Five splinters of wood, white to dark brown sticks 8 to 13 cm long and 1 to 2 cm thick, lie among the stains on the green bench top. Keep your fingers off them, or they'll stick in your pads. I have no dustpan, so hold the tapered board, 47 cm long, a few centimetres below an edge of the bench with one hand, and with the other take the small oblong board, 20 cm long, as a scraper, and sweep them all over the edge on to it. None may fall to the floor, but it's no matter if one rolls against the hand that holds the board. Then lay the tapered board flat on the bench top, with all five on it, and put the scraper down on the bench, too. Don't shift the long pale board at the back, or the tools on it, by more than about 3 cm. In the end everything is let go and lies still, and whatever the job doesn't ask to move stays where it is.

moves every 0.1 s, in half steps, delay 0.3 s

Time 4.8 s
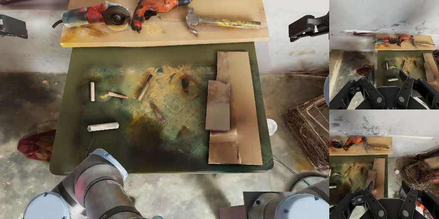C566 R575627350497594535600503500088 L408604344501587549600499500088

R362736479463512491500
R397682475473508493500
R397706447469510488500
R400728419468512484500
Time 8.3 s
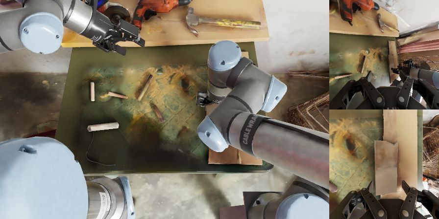C566 R540697335512599498598488488088 L479654367567574498573433484088

L660610418456516484500
L629590426463512488500
L590564446475510491500
L554540464484506496500
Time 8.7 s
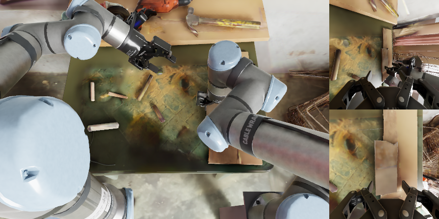C566 R540697335512599498598488488088 L502669359574564478564424493088

L528522480492504497500
L516512490
L507506496
L504502499
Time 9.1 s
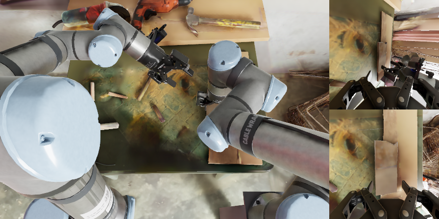C566 R540697335512599498598488488088 L512677352575559469562421499088

L501500499
hold
hold
hold
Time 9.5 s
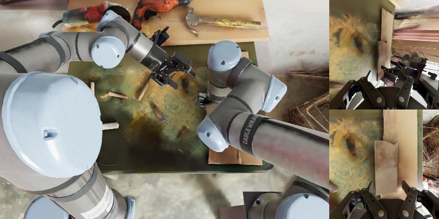C566 R540697335512599498598488488088 L513678352575558468561421499088

R499512499
R499522499
R499530499
R499530499
R499530499
R499530499
R499530499
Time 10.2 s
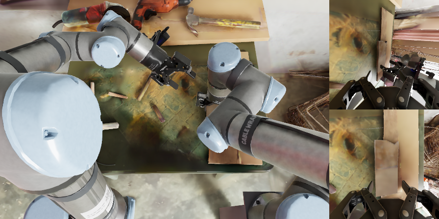C566 R540699335512599499598488488088 L513677352575558468561421499088

R499524499
R500524497
R500522497
R500520497
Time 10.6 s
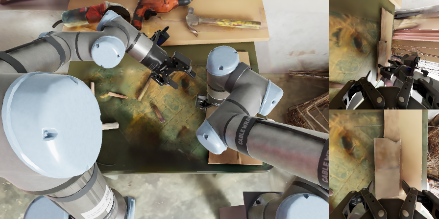C566 R539702335512599499598488488088 L513677352575558468561421499088

R501520499
R500518500
R500514500
R503510500
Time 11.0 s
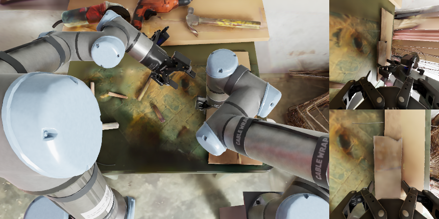C566 R539705335512599499598488488088 L513677352575558468561421499088

R507506499
R509504497
R511504497
R509502497
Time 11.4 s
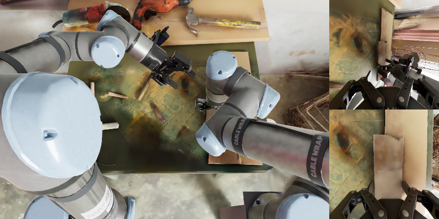C566 R539706335512599499598488488088 L513677352575558468561421499088

R507502499
R506502500501500504500
R504502501501500507500
R503504500501500513500
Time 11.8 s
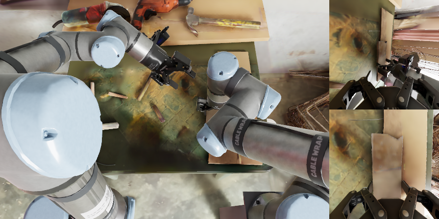C566 R541707335512599498598488488088 L513677352575558468561421499088

R500506500501500513500
R500506500501498516500
R500506500501498513500
R500506500501500510500
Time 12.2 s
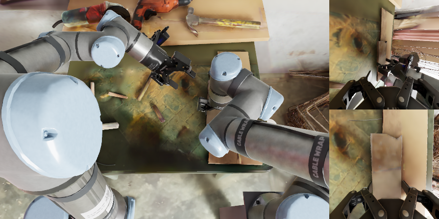C566 R541707335509600499599491488088 L513677352575558468561421499088

R500506500500500508500
R500506500501500507500
R500508500501500507500
R500508500501500507500
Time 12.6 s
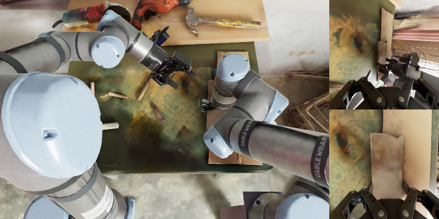C566 R541708335504600500599496488088 L513677352575558468561421499088

R500506500
R500504500
hold
hold
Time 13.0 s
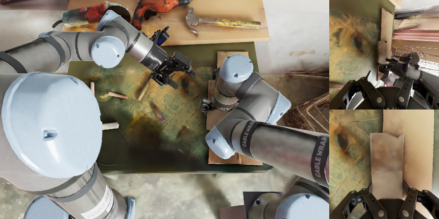C566 R541709335501600500599499488088 L513677352575558468561421499088

hold
hold
hold
hold
